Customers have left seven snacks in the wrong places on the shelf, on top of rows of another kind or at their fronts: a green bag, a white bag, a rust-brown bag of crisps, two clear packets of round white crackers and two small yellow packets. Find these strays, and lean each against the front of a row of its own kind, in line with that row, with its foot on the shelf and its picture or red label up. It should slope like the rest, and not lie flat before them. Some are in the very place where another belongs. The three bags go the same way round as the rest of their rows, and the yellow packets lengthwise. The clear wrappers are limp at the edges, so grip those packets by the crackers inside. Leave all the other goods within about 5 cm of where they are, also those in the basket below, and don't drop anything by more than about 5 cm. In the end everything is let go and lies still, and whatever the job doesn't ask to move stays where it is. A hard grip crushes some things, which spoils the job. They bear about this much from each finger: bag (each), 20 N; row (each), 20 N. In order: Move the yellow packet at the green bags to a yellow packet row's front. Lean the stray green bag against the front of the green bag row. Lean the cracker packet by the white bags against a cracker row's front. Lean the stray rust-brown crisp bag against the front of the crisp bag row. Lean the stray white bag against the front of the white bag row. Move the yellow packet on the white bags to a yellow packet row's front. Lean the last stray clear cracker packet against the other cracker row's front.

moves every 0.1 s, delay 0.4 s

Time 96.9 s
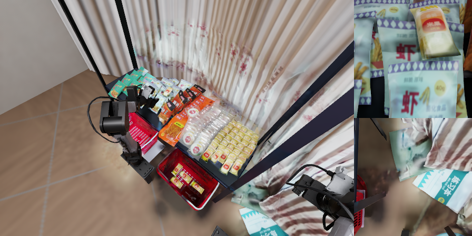C554 R616646273528589535576502435094 L463687428552544573577512437082

hold
hold
hold
hold
hold
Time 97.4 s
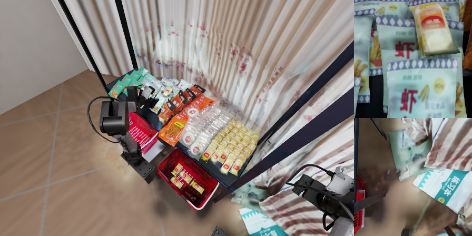C554 R616646273528589535576502435094 L463688428552544573577512437082

L501503500494497503500
L503506500487495506500
L507502503484494508495
L512494507485494509495
L512491507485494509495
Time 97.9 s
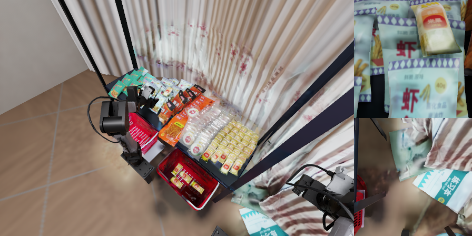C554 R616646273528589535576502435094 L462688428551545573578512438082

L511493505483493509495
L510495504482492509495
L511499504481492509495
L512506503479492509495
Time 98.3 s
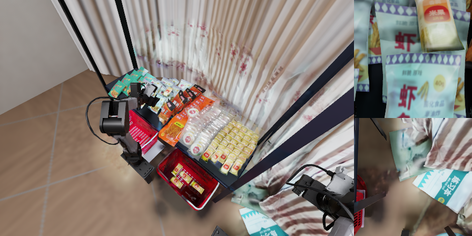C554 R616646273528589535576502435094 L464688429544558569579511440077

L511510502478492510495
L511509501479492510495
L511506501479492510495
L511506502480492510495
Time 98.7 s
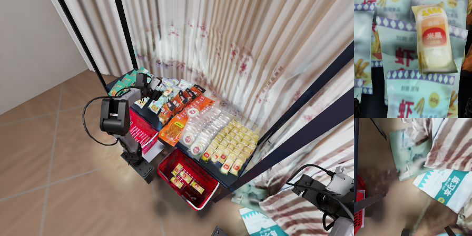C554 R616646273528589535576502435094 L469681432535568564581512443070

L511508502480492510495
L514511506482494509495
L517512511483495509495
L516519512486496507495
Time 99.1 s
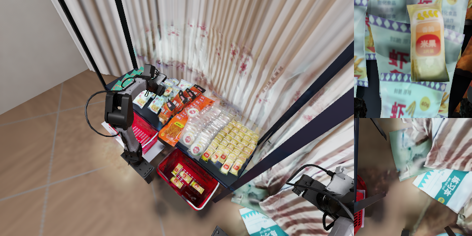C554 R616646273528589535576502435094 L474679435526580555583511445063

L513526510488497506495
L506526502490498504500
L503520501493498503500
L503512500495498502500
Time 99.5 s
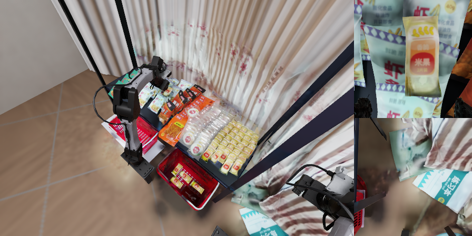C554 R616646273528589535576502435094 L479677440518587546584510447056

L504509501497499501500
L504509502497499501500
L504509502497499501500
L504509502497499501500
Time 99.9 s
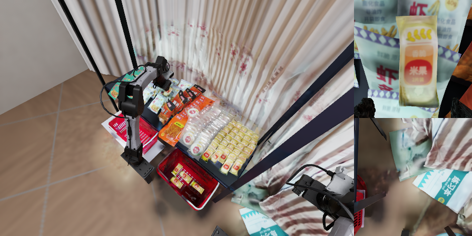C554 R616646273528589535576502435094 L480681441515591540585509448053

L503507500
L501503499
hold
hold
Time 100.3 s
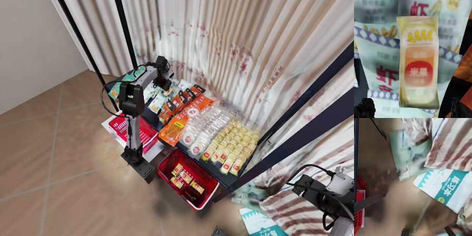C554 R616646273528589535576502435094 L481682442514591539585509448053

hold
hold
hold
L505509510
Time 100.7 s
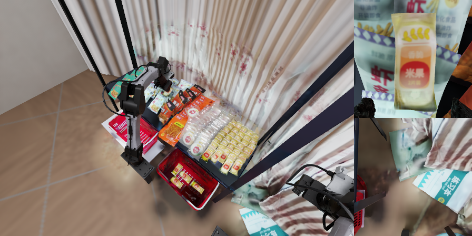C554 R616646273528589535576502435094 L481684442513592537585508448053

L511518519501499501500
L512527522499499502500
L512532519498499502500
L509525516499499501500
L506518514500500500500
L504508512
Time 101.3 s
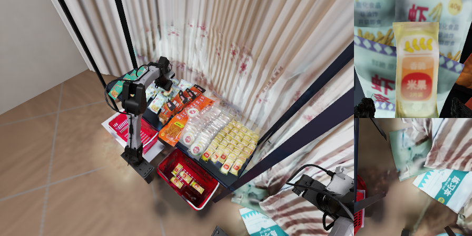C554 R616646273528589535576502435094 L483687445512592536585509449053

L504502509
L503499507503500499495
L503498507503500499495
L503498507503500499495
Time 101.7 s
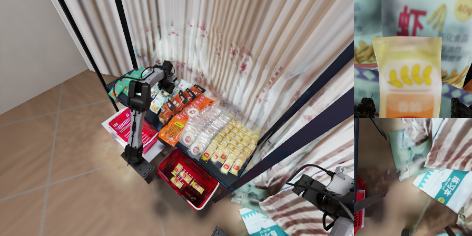C554 R616646273528589535576502435094 L485696448510594531585508449053

L502498506503500499495
L502500505502500499495
L501501503501500500495
L501501501500500500495
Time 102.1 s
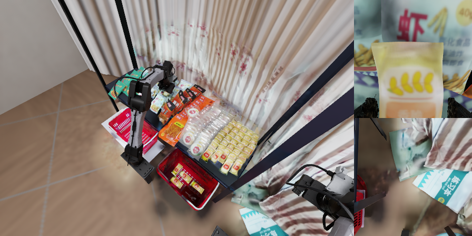C554 R616646273528589535576502435094 L485696448510594532585508449048

L500501500500500500495
L500500500500500500495
L500500500500500500495
L500500500500500500495
